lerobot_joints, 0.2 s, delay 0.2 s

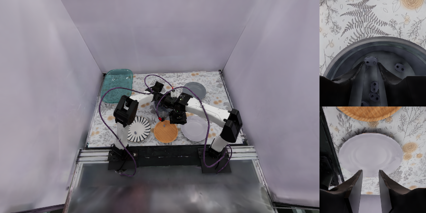R joints 54 95 84 -77 -2 -39, 174 -93 150, -2 4 -100, 100 5 -1, 27. L joints -33 119 83 -17 39 45, 371 -33 56, 5 -77 -63, -100 -2 -5, 20. Camera -179 38 941, 51 1 -86, -2 -100 -2
{"right_j1.pos": 53.7, "right_j2.pos": 94.5, "right_j3.pos": 83.7, "right_j4.pos": -77.1, "right_j5.pos": -2.5, "right_j6.pos": -38.9, "right_grip.pos": 29, "left_j1.pos": -32.8, "left_j2.pos": 119.4, "left_j3.pos": 83.1, "left_j4.pos": -17.1, "left_j5.pos": 38.7, "left_j6.pos": 44.9, "left_grip.pos": 23}

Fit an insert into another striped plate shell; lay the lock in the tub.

{"right_j1.pos": 53.8, "right_j2.pos": 94.6, "right_j3.pos": 85.2, "right_j4.pos": -78.2, "right_j5.pos": -0.8, "right_j6.pos": -37.4, "right_grip.pos": 29, "left_j1.pos": -33.0, "left_j2.pos": 121.7, "left_j3.pos": 81.2, "left_j4.pos": -17.3, "left_j5.pos": 39.9, "left_j6.pos": 45.1, "left_grip.pos": 0}
